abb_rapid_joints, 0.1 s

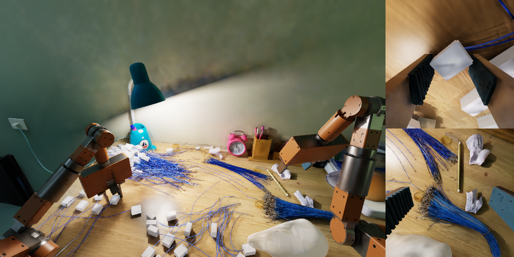R joints 157 -82 -83 -92 7 139 -15, 547 -347 158, 37 7 -93, 18 -98 -1, 88. L joints -136 -83 123 -91 -34 125 94, 545 300 18, 0 -1 -100, -69 72 -1, 40. Torso joints 0. Base. Camera 51 3 574, 88 0 -47, 0 -100 0
T_ROB_R: MoveAbsJ [157.3,-82.1,-83.1,-92.1,7.3,138.7,-14.7], vmax, fine, tool0;
T_ROB_R: g_MoveTo 88.0;
T_ROB_L: MoveAbsJ [-136.4,-83.4,123.2,-90.8,-34.5,124.5,94.5], vmax, fine, tool0;
T_ROB_L: g_MoveTo 39.6;
Set_torso [0.1];
Set_base [0.0,0.0,0.0];

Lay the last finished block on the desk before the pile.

T_ROB_L: MoveAbsJ [-136.4,-83.1,123.5,-90.8,-34.8,124.3,94.2], vmax, fine, tool0;
T_ROB_L: g_MoveTo 54.6;
